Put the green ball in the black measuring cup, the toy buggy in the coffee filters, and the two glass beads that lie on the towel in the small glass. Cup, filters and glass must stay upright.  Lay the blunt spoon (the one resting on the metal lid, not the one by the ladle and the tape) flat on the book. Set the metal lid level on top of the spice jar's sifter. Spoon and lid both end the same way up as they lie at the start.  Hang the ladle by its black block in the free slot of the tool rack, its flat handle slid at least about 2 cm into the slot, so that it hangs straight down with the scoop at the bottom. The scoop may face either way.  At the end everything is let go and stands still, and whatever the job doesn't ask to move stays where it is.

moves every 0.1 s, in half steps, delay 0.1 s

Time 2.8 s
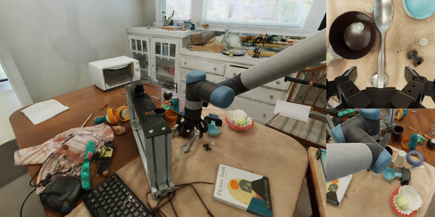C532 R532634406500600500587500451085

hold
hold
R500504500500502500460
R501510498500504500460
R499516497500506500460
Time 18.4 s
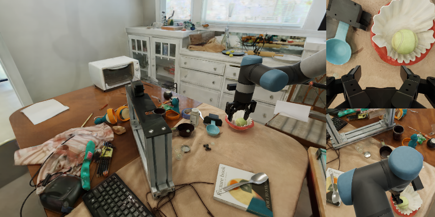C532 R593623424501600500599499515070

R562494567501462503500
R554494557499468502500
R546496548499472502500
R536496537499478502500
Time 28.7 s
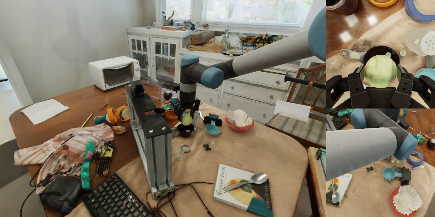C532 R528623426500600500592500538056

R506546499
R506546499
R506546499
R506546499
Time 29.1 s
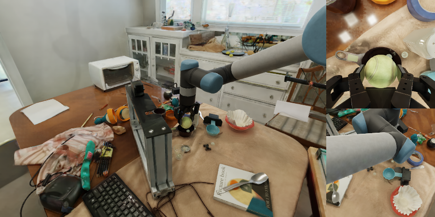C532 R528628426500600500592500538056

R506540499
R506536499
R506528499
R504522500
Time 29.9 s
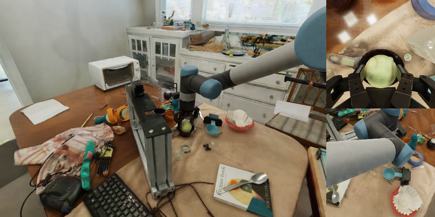C532 R528634426500600500592500539058

R504506498500502500510
R504506498
R503504499
hold
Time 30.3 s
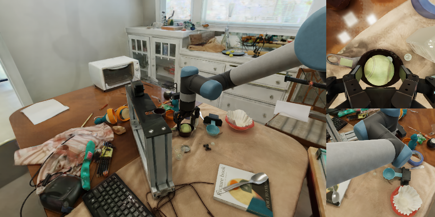C532 R528635426500600500593500538068

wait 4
R500486500
R500474500
R500464500
R499452502
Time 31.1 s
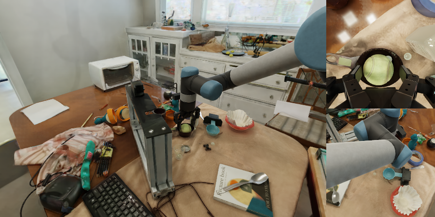C532 R529635425500600500593500538068

R498444503500498500472
R497440505502498501472
R497438505502500501472
R497436505
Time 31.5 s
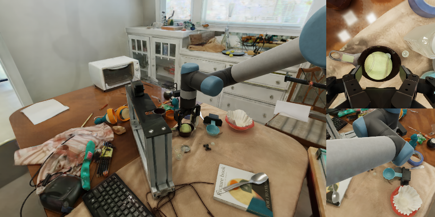C532 R529631425501600499593500538061

R497448505502500501486
R497460505
R497470505
R497478505
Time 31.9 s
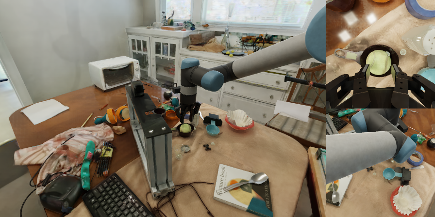C532 R529626425501600499593500538040

R497482505
R497484505
R498490503
R499494502
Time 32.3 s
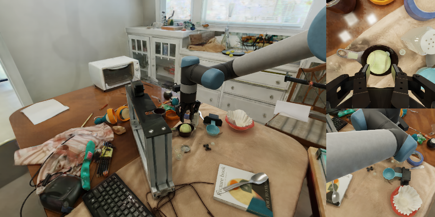C532 R529624425501600500593500538040

hold
hold
hold
R500504500
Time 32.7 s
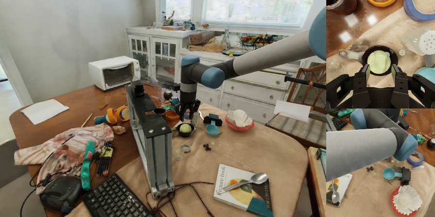C532 R529623426500600500592500538040

R500504500
R500504500
R500504500
R500504500
R500504500
hold
R507506493
R520514475500504500500
R544526449500510500500
R570538419500516500500
R592546390500520500500
R609550368500524500500
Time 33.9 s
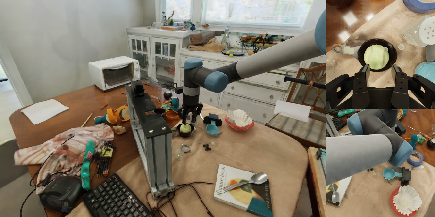C532 R534627419500600500594500534040

R614548359500524500500
R606542366500522500500
R585532391500518500500
R559520424500512500500
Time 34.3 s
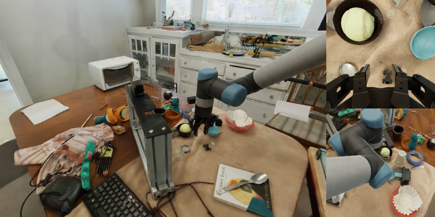C532 R545632406500600500597500526040

R537510452500508500500
R520502475
R511498486
R507496493
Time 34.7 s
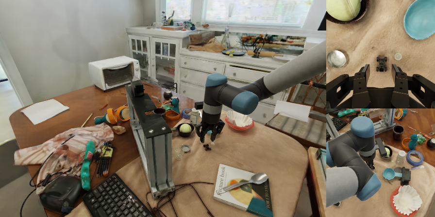C532 R551635398500600500598500522040

R503496495
R502496497
hold
hold
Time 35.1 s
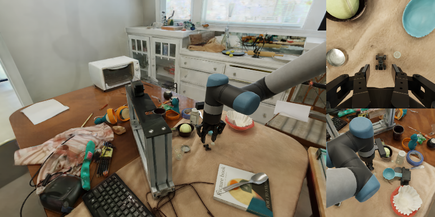C532 R551634398500600500598500522040

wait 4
R500512500
R500524500
R500536500
R500544500
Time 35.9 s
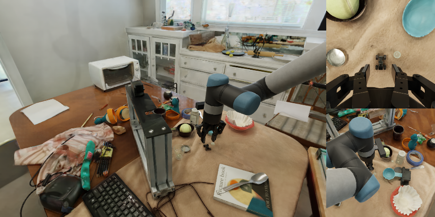C532 R551635398500600500598500522040

R501548498500502500500
R501550498
R501542498
R501536498
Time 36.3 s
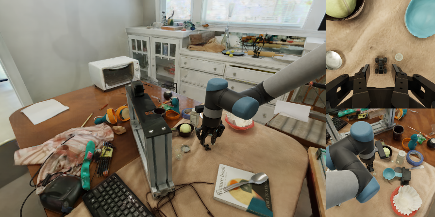C532 R551639398500600500598500521040

R501530498
R502524497
R502522497
R502516497498500499460
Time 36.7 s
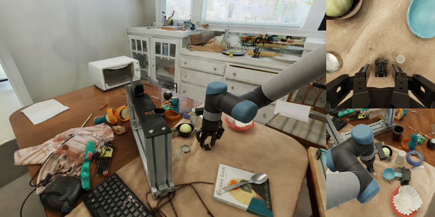C532 R551642398500600501598500521040

R502514497498500499460
R502510497498500499460
R501508498
R501508498500500500473
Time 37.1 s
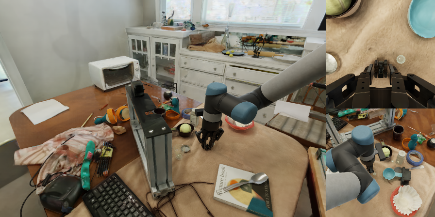C532 R551643398500600500598500521025

R501506498500500500477
R501506498500500500477
R502506497498500499477
R502506497
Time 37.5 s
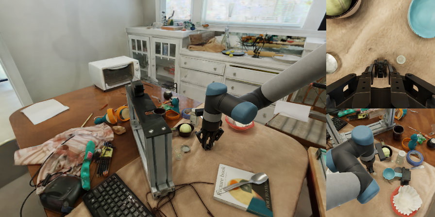C532 R551643398500600501598500521023

R502506497
R502506497
R502506497
R502494497
R502482497
R501470498
R500460500
R499454502
R498450503
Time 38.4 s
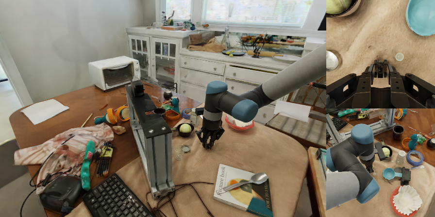C532 R552641397501600499598500521023

R498460503
R498470503
R498480503
R497486505
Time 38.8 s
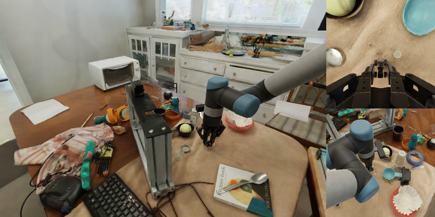C532 R552637397501600499598499521023

R497492505
R498496503
hold
hold
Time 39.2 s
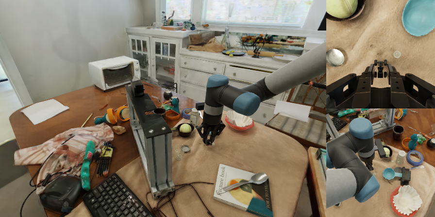C532 R552635398500600500598500521023

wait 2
R510498511
R536486541500496500490
R577466584500492500490
R625444628500486500490
R674424663500482500490
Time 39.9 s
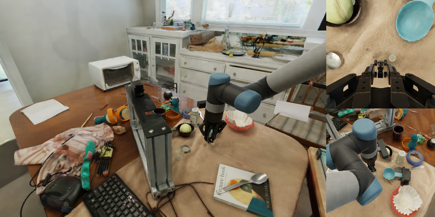C532 R555633402500600500598500522023

R649436636500484500490
R678426642500484500490
R697422638500482500490
R661436605500486500490
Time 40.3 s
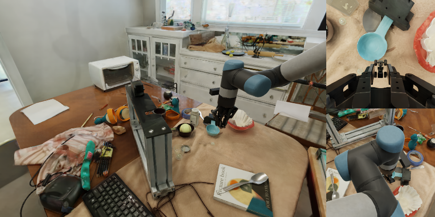C532 R574625420500600500596500529023

R671434600500486500490
R660438584500486500490
R637448567500488500490
R599462546500492500490
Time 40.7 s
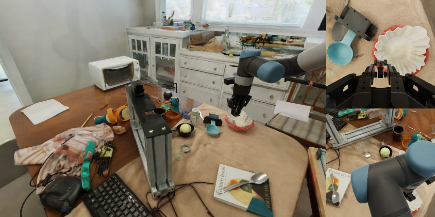C532 R595617433500600500594500534023

R561476527
R532486513
R516492505
R508496503
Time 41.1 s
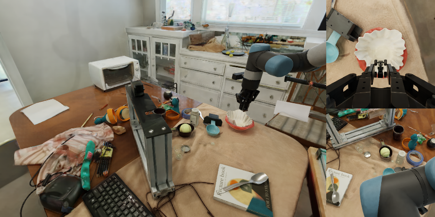C532 R604614437500600500593500537023

hold
hold
hold
hold
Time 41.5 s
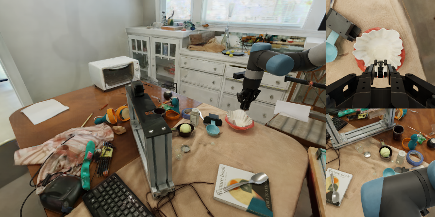C532 R605613438500600500593500537023

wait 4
R498512499
R498522499
R498532499
R499542497
R499548494
R500552493
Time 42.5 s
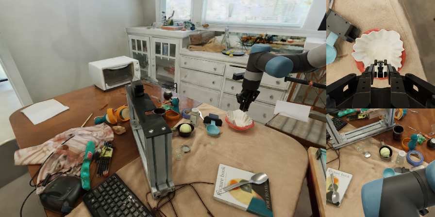C532 R605616438500600501593500537023

R500554493
R500554493
R500554493
R500554493
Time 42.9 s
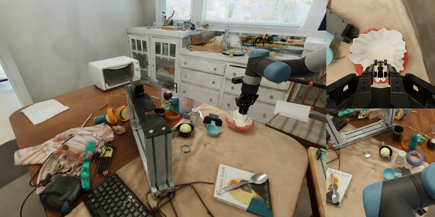C532 R605621438500600501593500537023

R500556493
R501556494
R501556494
R501554494
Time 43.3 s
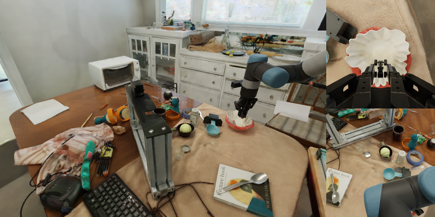C532 R605626438500600501593500537023

R500554493
R501554491
R501554491
R501554491
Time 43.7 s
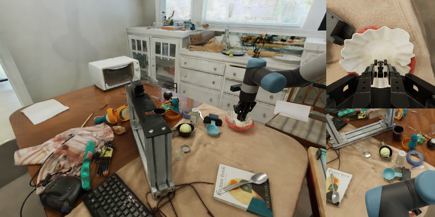C532 R605632438500600501593500537023

R501556491
R500556493
R501548494
R501542494
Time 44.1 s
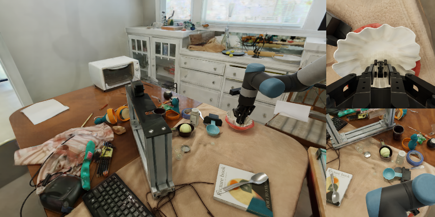C532 R605637438500600501593500537023

R501534494
R501528491
R501522491497500501514
R501516491497500501510
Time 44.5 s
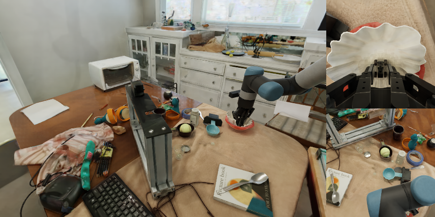C532 R605640438500600501593500537023

R501514491497500501510
R501512494497500501510
R501510494497500501506
R501510494
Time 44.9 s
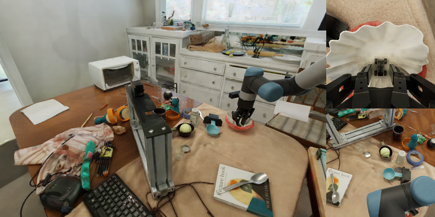C532 R604641438500600501593500537033

R503506495
R502504497
hold
hold
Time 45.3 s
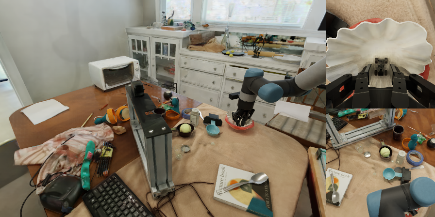C532 R604642437500600500593500537033

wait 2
R501486503
R501474503
R501462503
R500452504
R500446504
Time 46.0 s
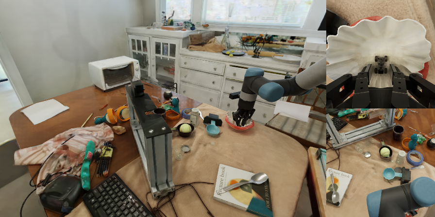C532 R605640436500600499593501537033

R499444506
R499442506
R499440506
R497440508
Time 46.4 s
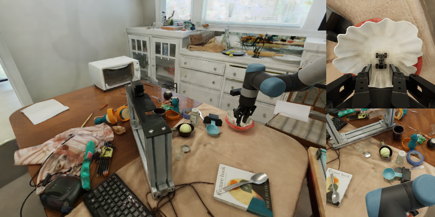C532 R605635436500600499593501537033

R499440509
R499440509
R499440509
R499438506
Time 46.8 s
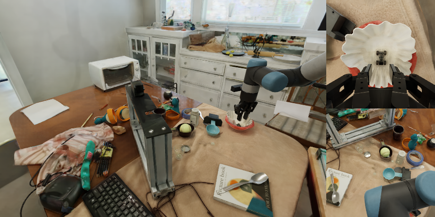C532 R605629436500600499593501537033

R499438506
R499438506
R499438506
R497440508
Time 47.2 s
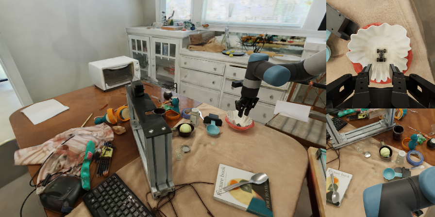C532 R605623436500600499593501537033

R497440508
R497452508
R499462506
R499474506
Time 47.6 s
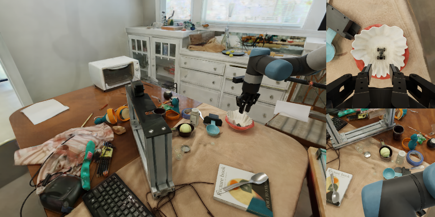C532 R605618436500600499593501537033

R499480506
R499484506
R499486506
R499488506
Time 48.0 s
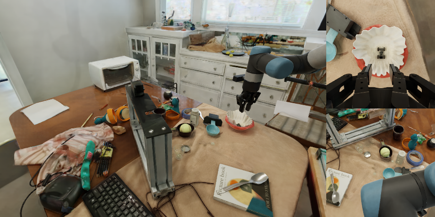C532 R605616436500600499593501537033

R499492506
R500496504
hold
hold
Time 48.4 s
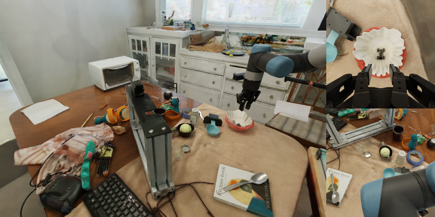C532 R605615437500600500593501537033

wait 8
R470512484
R396538444
R305568385
R320564392
R274582342
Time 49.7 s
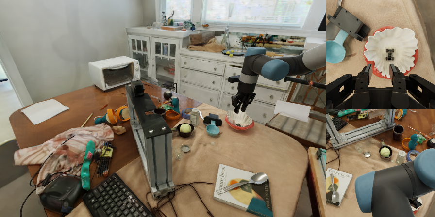C532 R595618432500600500593500537033

R330564372
R319570344
R348562355
R387548387
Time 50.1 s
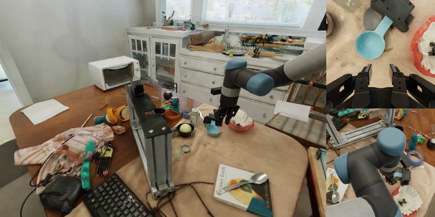C532 R569627414499600500593500537033

R427532421
R460518454
R481510474
R493506489
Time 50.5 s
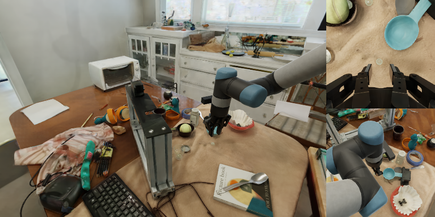C532 R559631404499600500593500537033

hold
R506500506
R507498507
R506496509
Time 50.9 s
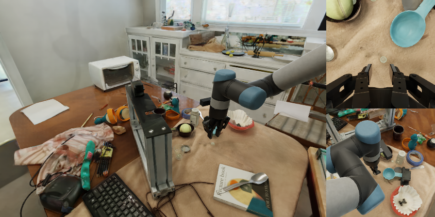C532 R559632403500600500593500537033

R506496509
R505496508
R503496507
R500496504
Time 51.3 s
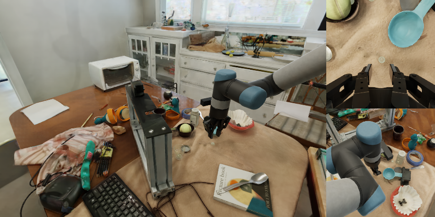C532 R560632404500600499593500537033

R499496502
R497498501
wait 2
R497508501
R498520499
R500532500
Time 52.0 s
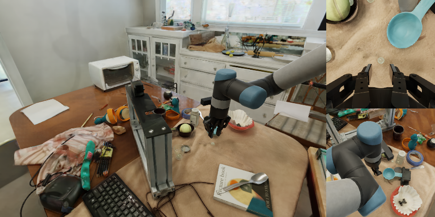C532 R560632404500600500593500537033

R501542498
R502548497
R503552495
R503554495
